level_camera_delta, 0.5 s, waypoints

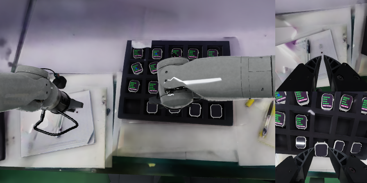R 14 782 155, 0 100 0, 100 0 5, 37. L -341 786 159, 0 100 0, 99 0 -12, 17. Camera 846, -13 96 26, 99 14 0

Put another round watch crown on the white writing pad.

R688489535500534497493 L500500500500500500501
